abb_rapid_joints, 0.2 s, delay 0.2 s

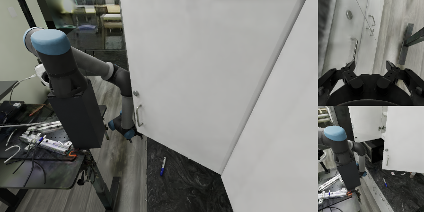R joints -137 41 60 -192 -112 126, 222 268 -92, 27 -27 -93, -96 -16 -23, 85. Camera 356 -639 1037, 5 77 -64, 100 -7 0
MoveAbsJ [-136.8,41.1,60.4,-192.1,-112.4,125.7], vmax, fine, tool0;
g_MoveTo 84.9;

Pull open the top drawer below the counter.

MoveAbsJ [-135.1,49.7,47.8,-195.5,-119.2,136.3], vmax, fine, tool0;
